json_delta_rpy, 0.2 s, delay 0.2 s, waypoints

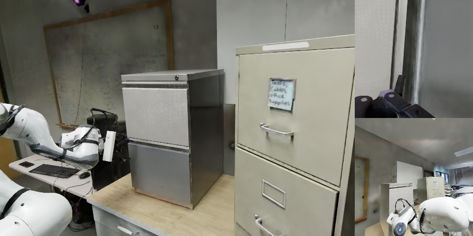R 643 288 302, 89 -29 -36, -39 -4 -92, 87. Camera -174 -560 735, 81 54 -23, 55 -83 -5

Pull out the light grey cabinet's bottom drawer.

{"arm": {"position": {"x": -8.3, "y": -0.4, "z": -8.9}, "rotation": {"roll": 0.8, "pitch": 1.1, "yaw": 0.4}}}
